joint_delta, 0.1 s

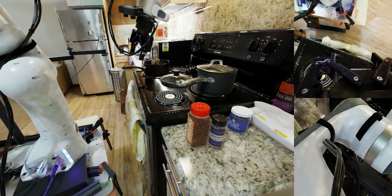R joints 6 -19 -1 -128 12 91 -4, 364 82 267, -32 18 -93, -10 97 22, 88. Camera 153 -489 354, 36 82 -45, 90 -43 -6

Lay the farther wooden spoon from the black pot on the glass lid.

R507520508524501502496500
